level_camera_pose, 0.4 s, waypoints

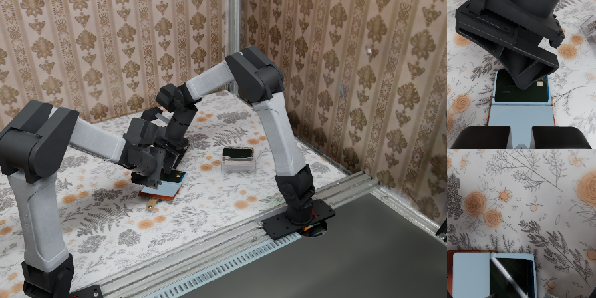R -153 737 1019, -48 86 -17, 26 32 91, 56. L -186 720 908, 18 70 69, 97 -2 -24, 0. Camera 762, 0 55 84, 100 0 0
R462684505452586483526532591056 L453680477518570569597498476000

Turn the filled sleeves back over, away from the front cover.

R461684505450585483524532591055 L453688474516574565597501475000
